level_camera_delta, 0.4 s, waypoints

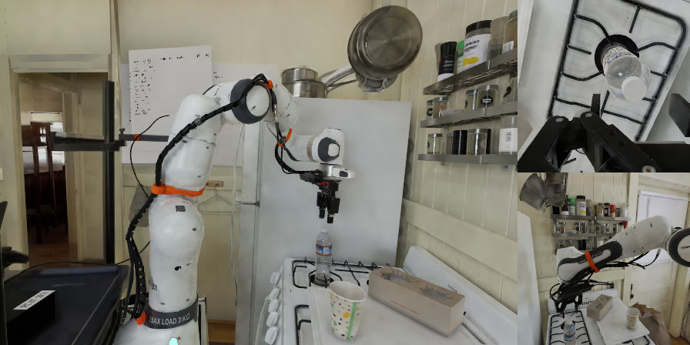R 275 261 982, -2 100 -1, -20 1 98, 65. Camera 488, 0 9 100, 100 -5 0

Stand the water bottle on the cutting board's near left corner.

R501539504501500499499
